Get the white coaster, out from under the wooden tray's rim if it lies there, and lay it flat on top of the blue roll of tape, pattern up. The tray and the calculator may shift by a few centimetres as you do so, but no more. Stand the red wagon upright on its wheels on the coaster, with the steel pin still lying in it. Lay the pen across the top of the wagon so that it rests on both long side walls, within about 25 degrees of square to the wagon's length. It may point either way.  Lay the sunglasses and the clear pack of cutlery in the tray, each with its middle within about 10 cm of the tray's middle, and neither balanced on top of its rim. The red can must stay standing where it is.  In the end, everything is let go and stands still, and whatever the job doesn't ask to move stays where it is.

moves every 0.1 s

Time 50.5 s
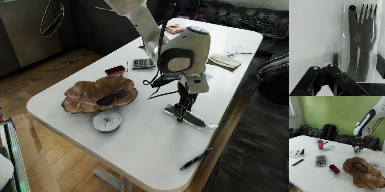C537 R542638402500600500560500580063e457498370

hold
hold
hold
hold
hold
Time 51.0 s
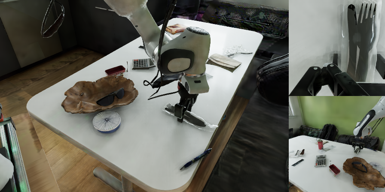C537 R543638402500600500560500580063e458499370

R499500500500500500467
R499500500500500500467
R499500500500500500471
R499501499499500500481
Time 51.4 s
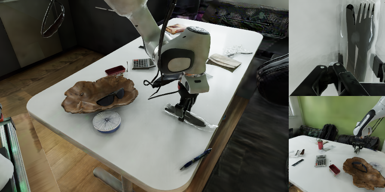C537 R543638402500600500560499580048e458498370

R499501499499500500481
R499501499499500500481
hold
hold
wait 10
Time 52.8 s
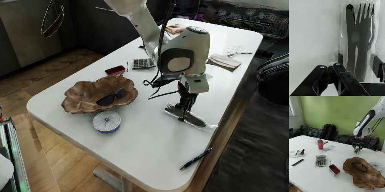C537 R543638402501600500560500580048e457499371

hold
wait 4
R499490499
R499480499
R498459499500496501490
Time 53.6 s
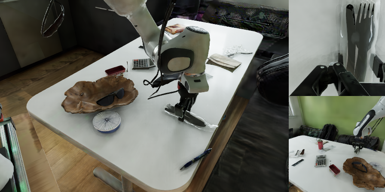C537 R543638402501600499560500580048e457498371

R497439500500492501490
R492420502501486501490
R485409502502481501490
R470410503502476501490
